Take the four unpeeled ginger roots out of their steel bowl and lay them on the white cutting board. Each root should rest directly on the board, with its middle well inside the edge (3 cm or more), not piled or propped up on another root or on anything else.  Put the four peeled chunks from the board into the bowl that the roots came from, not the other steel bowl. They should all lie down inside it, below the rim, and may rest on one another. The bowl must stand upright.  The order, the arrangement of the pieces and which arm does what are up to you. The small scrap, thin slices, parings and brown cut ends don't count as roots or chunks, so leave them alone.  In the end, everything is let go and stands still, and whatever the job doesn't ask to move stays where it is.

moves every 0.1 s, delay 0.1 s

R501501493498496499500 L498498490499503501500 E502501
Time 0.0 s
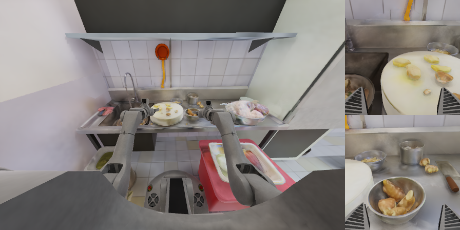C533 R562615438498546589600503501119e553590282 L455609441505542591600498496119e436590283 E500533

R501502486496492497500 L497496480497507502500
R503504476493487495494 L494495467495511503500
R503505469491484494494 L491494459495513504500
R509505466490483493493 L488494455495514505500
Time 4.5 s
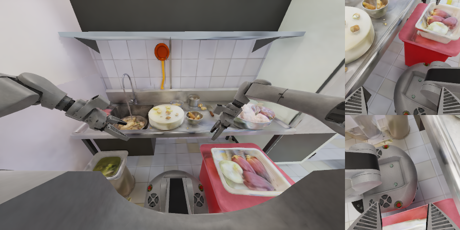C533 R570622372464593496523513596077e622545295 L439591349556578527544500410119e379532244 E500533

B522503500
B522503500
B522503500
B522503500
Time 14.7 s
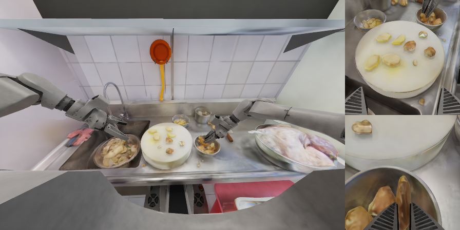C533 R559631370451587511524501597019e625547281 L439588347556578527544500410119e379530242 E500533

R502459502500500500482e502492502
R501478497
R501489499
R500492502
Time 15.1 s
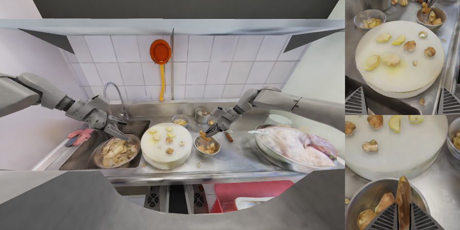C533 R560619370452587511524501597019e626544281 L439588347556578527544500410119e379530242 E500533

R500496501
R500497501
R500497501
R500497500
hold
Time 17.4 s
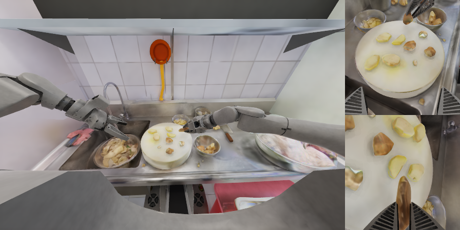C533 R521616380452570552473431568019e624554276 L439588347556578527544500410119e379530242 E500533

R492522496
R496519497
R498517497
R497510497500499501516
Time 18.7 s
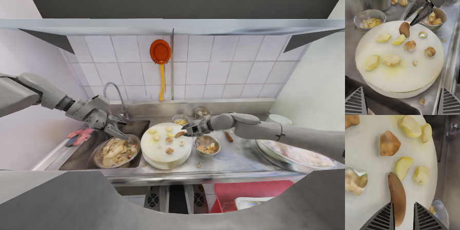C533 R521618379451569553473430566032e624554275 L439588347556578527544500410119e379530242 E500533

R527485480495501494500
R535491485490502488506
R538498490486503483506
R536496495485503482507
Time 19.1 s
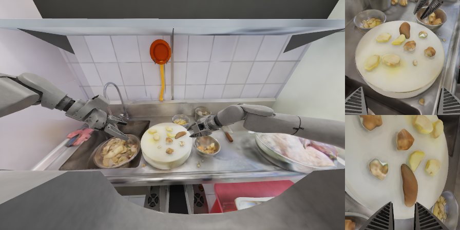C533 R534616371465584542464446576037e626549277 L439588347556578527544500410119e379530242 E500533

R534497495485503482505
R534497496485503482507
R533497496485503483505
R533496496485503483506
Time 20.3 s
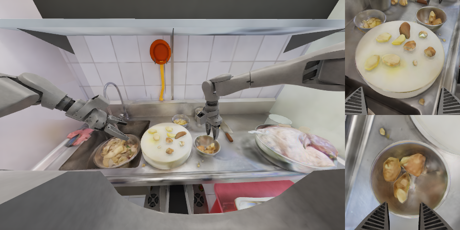C533 R567616364521598496460512591051e609513311 L439588347556578527544500410119e379530242 E500533

R501501498
hold
hold
hold
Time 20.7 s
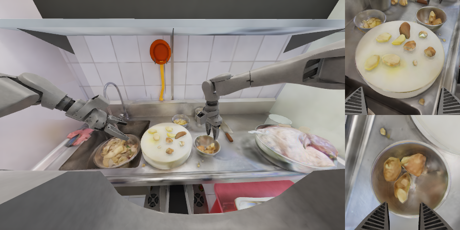C533 R567616363521598496460512591051e609513311 L439588347556578527544500410119e379530242 E500533

R500509498
R500518496
R501531493
R501539491e493504505
R504538492e492501506
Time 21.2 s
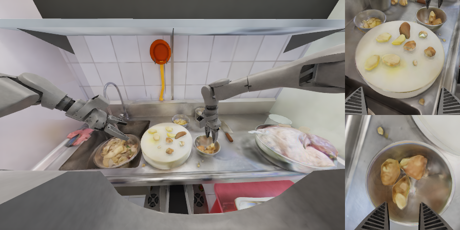C533 R567628360521598495460513591051e608516311 L439588347556578527544500410119e379530242 E500533

R504527500
R504524500
R505527495
R505522497e495503504
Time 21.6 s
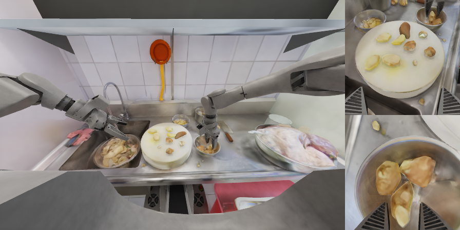C533 R568637361521598497460512591051e606517312 L439588347556578527544500410119e379530242 E500533

R504517497e494500504
R501508501
R501506500
R501505498499501500487
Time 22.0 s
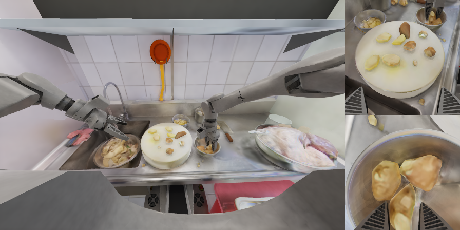C533 R569642361521598497460512591051e605518313 L439588347556578527544500410119e379530242 E500533

R501504498499501500487
R501503497499500500494
R500502497
R500502497
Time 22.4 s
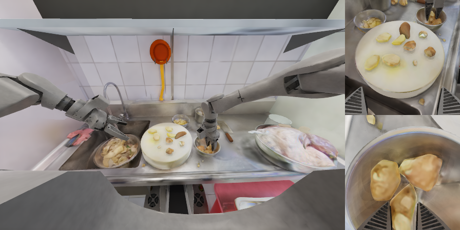C533 R570642361521598496460512591042e605519313 L439588347556578527544500410119e379530242 E500533

R500502497
R500501497500500500460
R500500497
R501497498e497491502
R501493498e497488502
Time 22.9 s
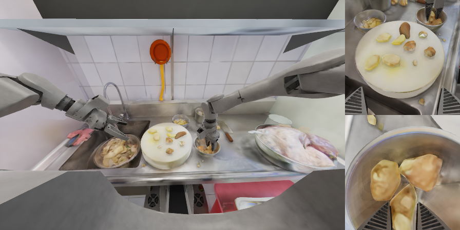C533 R570642360521598496460512591041e605517313 L439588347556578527544500410119e379530242 E500533

R500481500
R499471503
R501459503
R501452503
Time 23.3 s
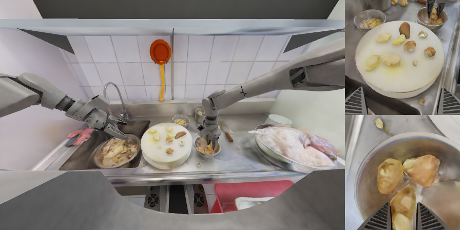C533 R570633359521598495460513591041e606511312 L439588347556578527544500410119e379530242 E500533

R500460504
R499470504e497473498
R499483503e496481500
R499490507
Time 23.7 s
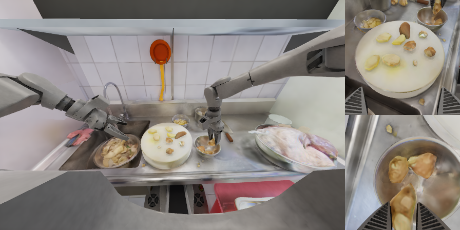C533 R570621359521598495460513591041e607503311 L439588347556578527544500410119e379530242 E500533

R499497503
R499498502
R500498503
R500499502
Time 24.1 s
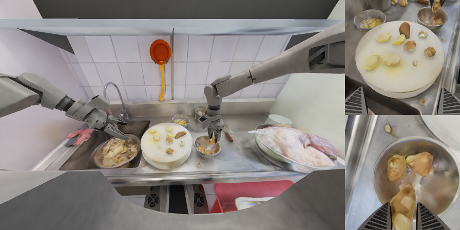C533 R570621360521598496460513591041e607502311 L439588347556578527544500410119e379530242 E500533

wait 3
R493499505501503502490
R486499510502506505490
R475499518504510509490
R468500522504512512490
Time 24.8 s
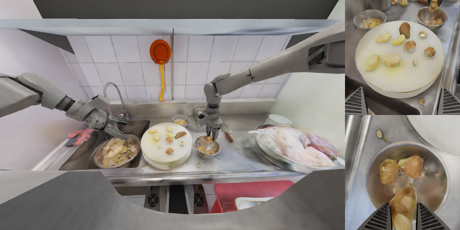C533 R563619365513599498466506594041e606503311 L439588347556578527544500410119e379530242 E500533

R463500526505514514490
R461501527505516516490
R461502527505517516490
R462502527505517515490
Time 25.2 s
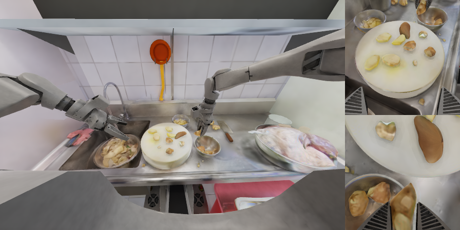C533 R545617377491599506486492599041e606509312 L439588347556578527544500410119e379530242 E500533

R462503527505516515490
R462503527505516516490
R462504526505516516490
R463504526505516515490
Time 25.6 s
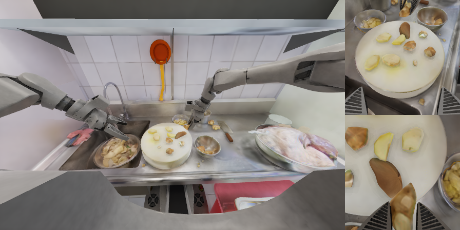C533 R527615390470593520512483598041e606518313 L439588347556578527544500410119e379530242 E500533

R465506524504516514490
R466508522504515514490
R475517514503511510490e495533498
R482524507501507507490e495531497
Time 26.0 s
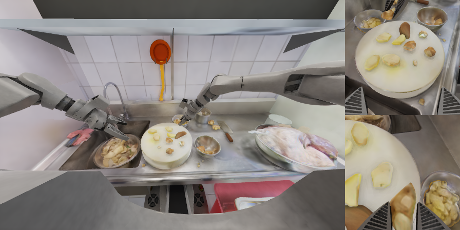C533 R513615401458584535535479591041e604528313 L439588347556578527544500410119e379530242 E500533

R491528500499503504490
R495525497
R498519498
R500518497
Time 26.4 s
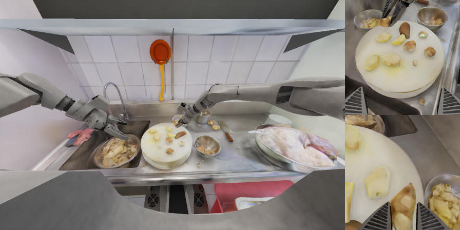C533 R511624402456583536538481590041e602535312 L439588347556578527544500410119e379530242 E500533

R500511498499500499516
R500506498499500499516
R501504498500500500515
R502504498500500500505
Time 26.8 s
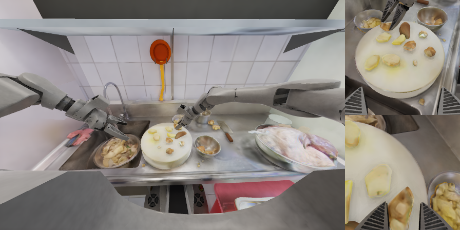C533 R510625402457583536538481590055e602536313 L439588347556578527544500410119e379530242 E500533

R501504498
R500502498
R500502499
hold
hold
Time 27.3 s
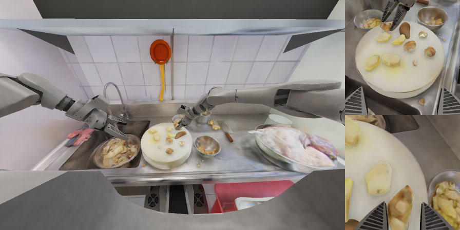C533 R511626402457583536538481590056e603536312 L439588347556578527544500410119e379530242 E500533

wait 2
R504492496
R509484493
R519475487498503500500
R526471482495505500500
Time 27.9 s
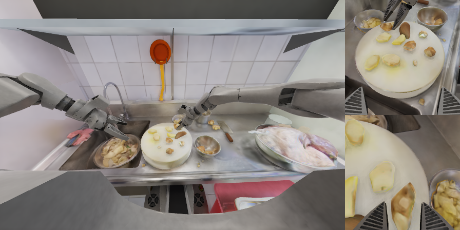C533 R514623397457583534539483591056e606534310 L439588347556578527544500410119e379530242 E500533

R536478476490511500500
R542487470486516500500
R547493469484517500500
R547494468483517500500
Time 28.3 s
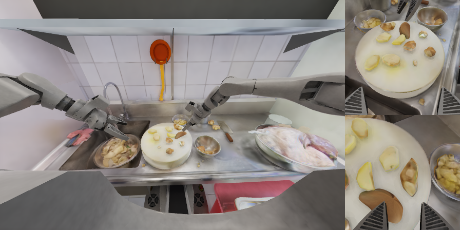C533 R528618384461589524555501583056e613529305 L439588347556578527544500410119e379530242 E500533

R547494469484518500505
R547494469484517499505
R547495468483517500505
R546493469484518500500
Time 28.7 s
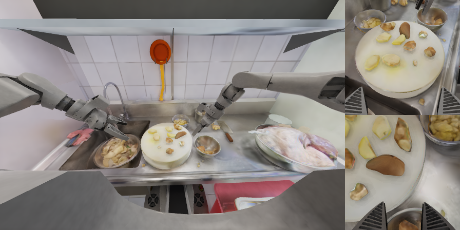C533 R546617369465593510573521565060e619527300 L439588347556578527544500410119e379530242 E500533

R547494469484518500500
R547496467483517500500
R542496470485515500500
R538495473486514499500
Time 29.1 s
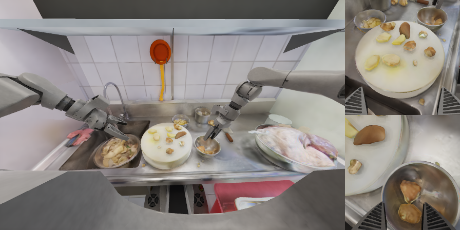C533 R563616355465594495586534539061e623524295 L439588347556578527544500410119e379530242 E500533

R527495482490510499500e506482493
R517489496496506500500
R505489501500503501500
R501493502
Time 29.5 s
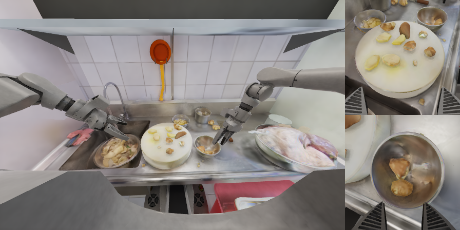C533 R571616348465593489589536526061e624521293 L439588347556578527544500410119e379530242 E500533

R499496503
R499497502
R499497502
R499498501
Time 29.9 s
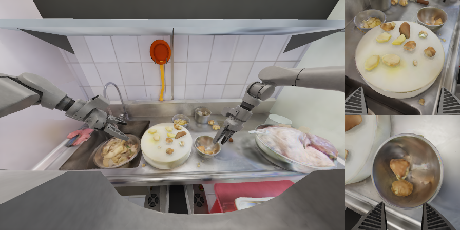C533 R571615349465593490589536526061e625520292 L439588347556578527544500410119e379530242 E500533

hold
hold
hold
R496509501
R491518502
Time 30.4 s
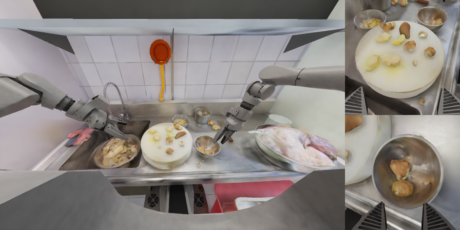C533 R570615350465593491589536526061e624521293 L439588347556578527544500410119e379530242 E500533

R486531501
R483539501
R484539498e492506511
R487535496e493504509
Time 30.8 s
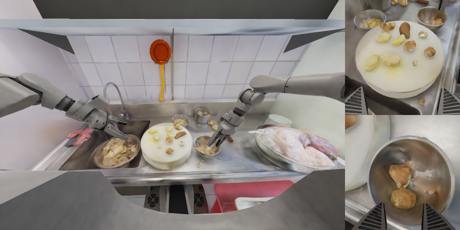C533 R565630349465593489590537525061e623524295 L439588347556578527544500410119e379530242 E500533

R488524502
R488524500
R493523495
R495518495499499500505
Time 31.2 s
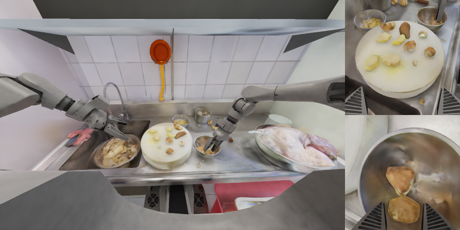C533 R560638350465593491590536526061e621526297 L439588347556578527544500410119e379530242 E500533

R497512496
R497510496
R499506497499500500460
R500504498499500500460
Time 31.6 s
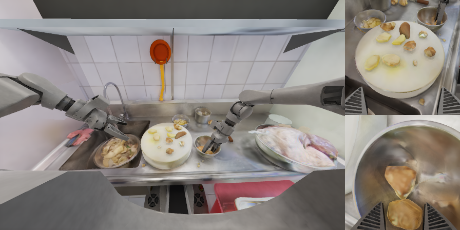C533 R559641350465593490589536526056e620527298 L439588347556578527544500410119e379530242 E500533

R500502498499500500460
R500502497499500500460
R500502496499500500460
R500498496
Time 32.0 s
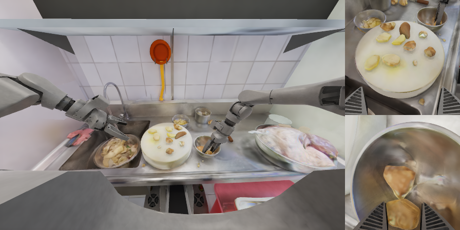C533 R559641350465593490589536526056e620527298 L439588347556578527544500410119e379530242 E500533

R501494497
R501483498
R500473501e504482498
R501460502e505476498
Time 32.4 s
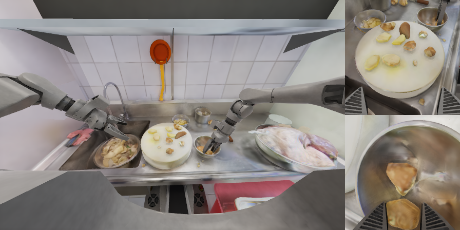C533 R559637348465593488589537525056e621525298 L439588347556578527544500410119e379530242 E500533

R500450506
R500459506
R502471504
R502485502
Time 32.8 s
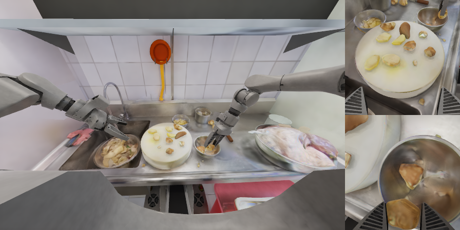C533 R559621349465593489589537525056e622518297 L439588347556578527544500410119e379530242 E500533

R501494501
R500498500
hold
hold
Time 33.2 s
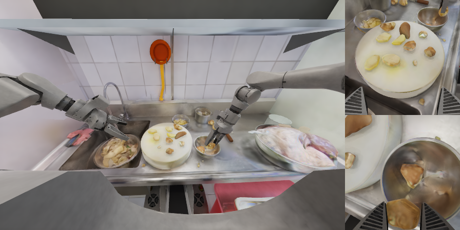C533 R559620349465593489589537526056e622517297 L439588347556578527544500410119e379530242 E500533

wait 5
R492496505502501500490
R483493511504501499490
R469489523508502499490
R458486530510503499490
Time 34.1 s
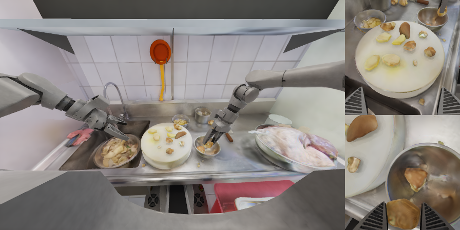C533 R553618353466594494590535526056e621515298 L439588347556578527544500410119e379530242 E500533

R451487534511504499490
R447489537512504499490
R444494537513504499490
R442496537513504499490
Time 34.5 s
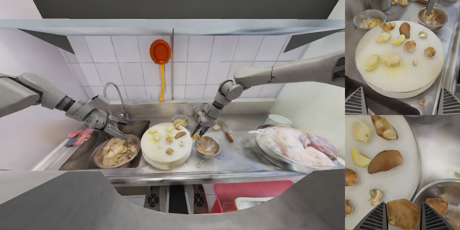C533 R532613367468594512592529525056e615512304 L439588347556578527544500410119e379530242 E500533

R442500534512504499490
R442501533512504499490
R441502532512504499490e464515527
R440502532511504499490e459518527
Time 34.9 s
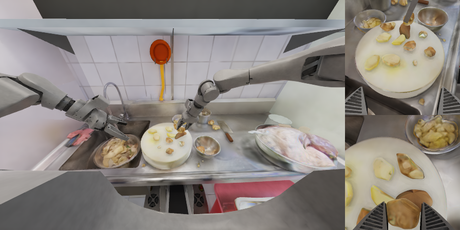C533 R510612382471591531595522524056e603513314 L439588347556578527544500410119e379530242 E500533

R442505531511505499490
R441503532513505499490
R440501531512504499490
R441501530510503499490
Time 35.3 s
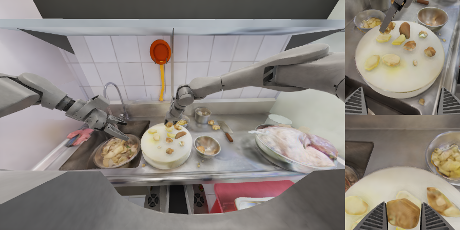C533 R488613396476585548597516520056e585519322 L439588347556578527544500410119e379530242 E500533

R452508524508502500490
R462516517507502500490
R478521509504501500490
R490523501e486507500
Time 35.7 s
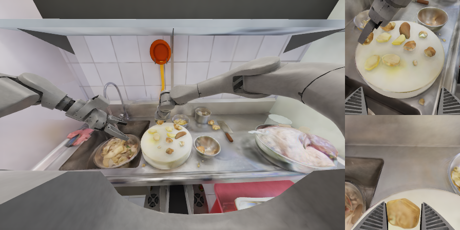C533 R474617404478580556597513519056e570524325 L439588347556578527544500410119e378530242 E500533

R496519500e492502500
R495510502
R496503503501501501516
R498502501500501501516
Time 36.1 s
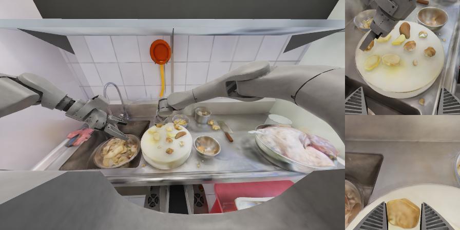C533 R473622404478580556597513519056e567526325 L439588347556578527544500410119e378530242 E500533

R499502500500500501515
hold
R498502499
R498502499
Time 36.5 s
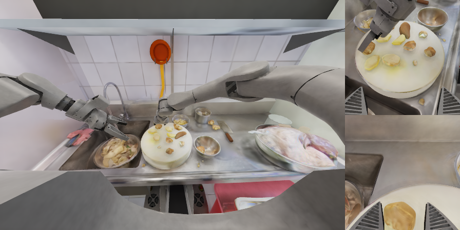C533 R474623404478580556597514519070e567526325 L439588347556578527544500410119e378530242 E500533

R499501500
hold
hold
hold
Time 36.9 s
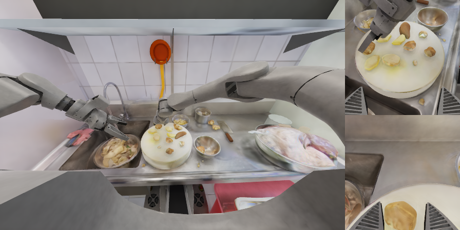C533 R473623404478580556597514519070e568526325 L439588347556578527544500410119e378530242 E500533

hold
R502492495
R504485489
R514475484499498499500
R523470480498496499500
R541479479496490498500
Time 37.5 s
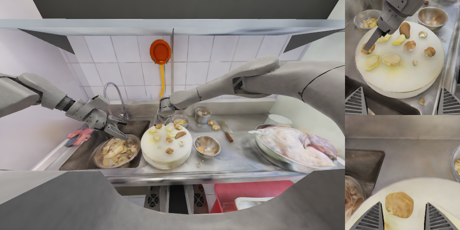C533 R478617396476581554597514522070e576521324 L439588347556578527544500410119e378530242 E500533

R555490479493484497500e556467486
R564496481492483496500e555472481
R562493483493483496500
R563495480492483496500
